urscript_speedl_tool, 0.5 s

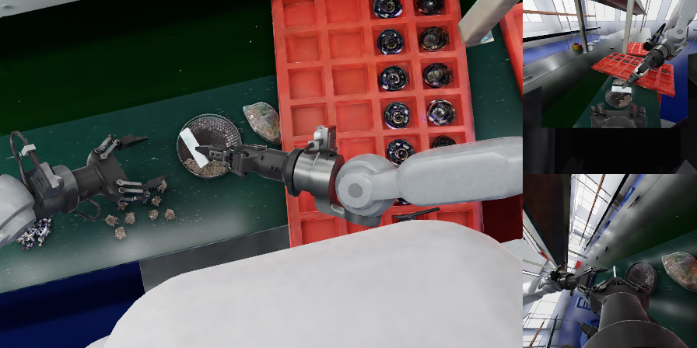R -106 1000 208, -89 37 26, 44 83 34, 5. L -183 1006 194, 68 61 41, 54 -4 -84, 78. Camera 1086, 0 99 16, 100 0 0

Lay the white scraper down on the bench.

speedl(in_tool([0.022, 0.035, -0.049, 0.08, -0.32, -0.66]), a=5) # right
rq_move(255) # right
speedl(in_tool([-0.001, -0.001, 0.023, 0.40, -0.23, -0.46]), a=5) # left
rq_move(89) # left
